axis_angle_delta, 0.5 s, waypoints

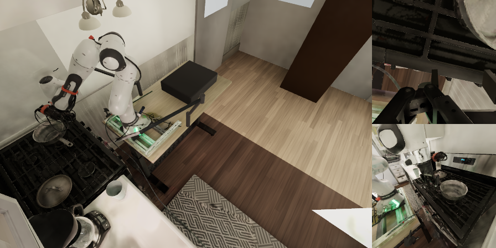R 282 -267 171, 10 -10 -99, 24 -96 12, 56. Camera 381 838 1116, -48 -38 -79, -63 78 0

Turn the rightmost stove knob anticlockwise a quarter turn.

position: -8.1 -1.7 -3.0; rotation: 0.21 -0.07 -0.97 53.4; gripper: 7.1
